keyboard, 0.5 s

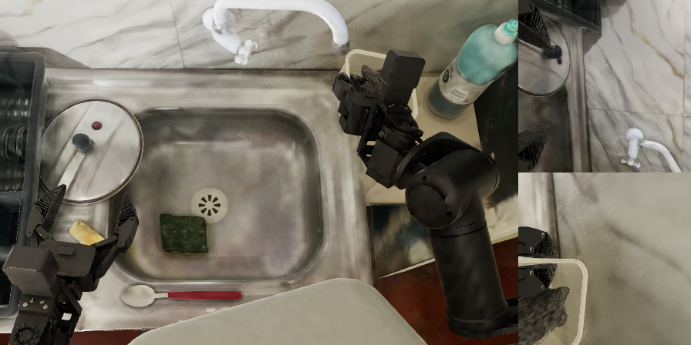R 193 773 443, -9 58 81, 99 16 0, 5. L -222 723 214, 11 30 95, 99 0 -11, 92. Camera 992, 4 95 31, 100 -4 0

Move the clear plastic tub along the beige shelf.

R> d8 r22 s12 e2 l2 x5
